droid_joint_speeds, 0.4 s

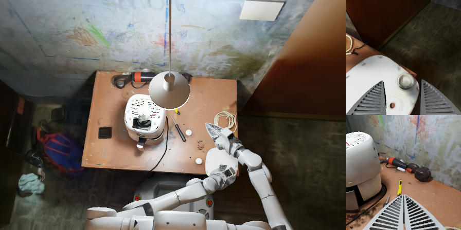R joints -69 -39 -8 -106 22 -16 25, 505 -143 235, 66 57 -50, 65 -76 0, 0. L joints 48 -4 63 -80 -10 47 13, 286 -286 92, 34 -50 -80, -81 -58 1, 67. Camera 67 34 1616, 33 1 -94, 6 -100 2

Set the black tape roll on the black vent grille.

[0.00, 0.00, 0.00, 0.00, 0.00, 0.00, 0.00, 1.00, -0.05, -0.09, 0.01, 0.14, 0.00, -0.02, -0.01, 0.45]
